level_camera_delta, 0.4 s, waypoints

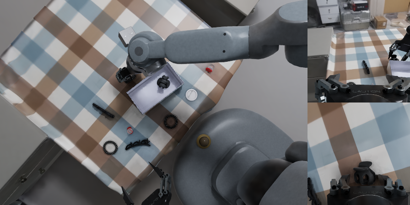R -94 926 151, -24 97 -7, 84 25 48, 64. L -54 731 -160, -57 55 61, 75 2 67, 101. Camera 952, 0 100 6, 100 0 0

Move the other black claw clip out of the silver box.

R527439501498516495501
